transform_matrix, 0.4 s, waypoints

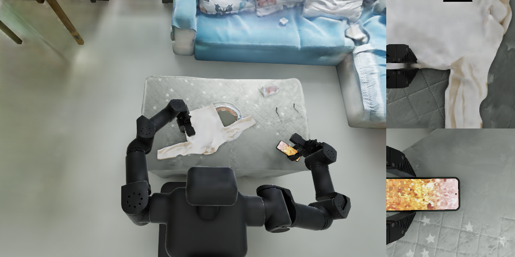R 312 -590 48, 5 9 -99, 81 -59 -1, 67. L 466 101 21, -3 -1 -100, -35 94 0, 9. Camera 45 49 1335, 31 0 -95, 1 -100 1
right matrix: 0.584 0.810 0.054 0.312 0.805 -0.587 0.087 -0.590 0.102 -0.007 -0.995 0.048; gripper: 0.067
left matrix: -0.937 -0.348 -0.028 0.466 -0.347 0.938 -0.012 0.101 0.031 -0.001 -1.000 0.021; gripper: 0.009

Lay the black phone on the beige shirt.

right matrix: 0.496 0.866 0.055 0.297 0.858 -0.499 0.119 -0.511 0.131 -0.012 -0.991 0.051; gripper: 0.026
left matrix: -0.712 -0.702 -0.019 0.458 -0.702 0.712 -0.024 0.187 0.030 -0.004 -1.000 0.023; gripper: 0.000
